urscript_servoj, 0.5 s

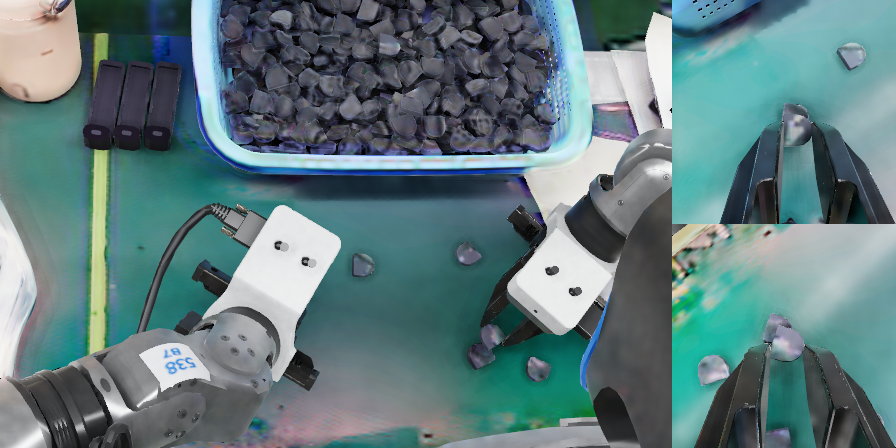R joints -53 -52 62 -4 10 -7 73, 168 -66 34, -41 42 -81, 70 71 1, 17. L joints -21 78 -51 -45 -74 25 38, 198 102 30, 55 -37 -75, -54 -84 1, 15. Camera -4 201 718, 34 -19 -92, -6 -98 18
servoj([-0.9195, -0.9156, 1.0749, -0.0685, 0.1706, -0.1273, 1.2683]) # right
rq_move(202) # right
servoj([-0.3649, 1.3633, -0.8929, -0.7858, -1.2850, 0.4302, 0.6586]) # left
rq_move(207) # left

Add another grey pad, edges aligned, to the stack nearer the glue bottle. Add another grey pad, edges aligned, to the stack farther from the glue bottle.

servoj([-0.9378, -0.9307, 1.1360, -0.1254, 0.1880, -0.0614, 1.2121]) # right
rq_move(220) # right
servoj([-0.4246, 1.3312, -0.8937, -0.7365, -1.2870, 0.4790, 0.6037]) # left
rq_move(219) # left
